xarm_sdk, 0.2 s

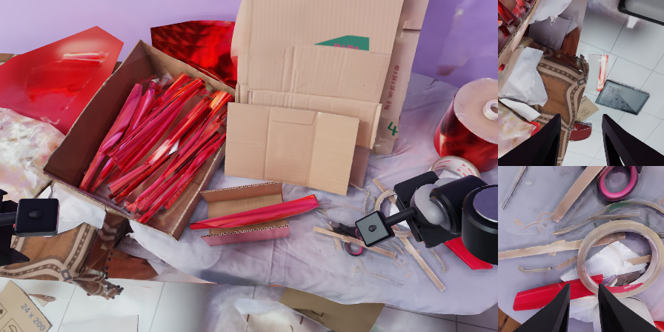R 447 -209 63, 3 -13 -99, 92 39 -2, 24. L 342 388 200, 2 -1 -100, -97 -24 -2, 35. Camera 260 3 664, 42 13 -90, 8 -99 -10
right.set_servo_cartesian([446.7, -209.1, 62.7, -178.6, 7.8, 113.0])
right.set_gripper_position(226)
left.set_servo_cartesian([342.1, 388.0, 199.7, -179.1, -0.7, -76.4])
left.set_gripper_position(332)

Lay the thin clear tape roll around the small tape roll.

right.set_servo_cartesian([444.2, -207.9, 58.7, -178.0, 8.0, 114.0])
right.set_gripper_position(243)
left.set_servo_cartesian([336.4, 395.8, 201.5, -179.9, -0.1, -75.9])
left.set_gripper_position(344)
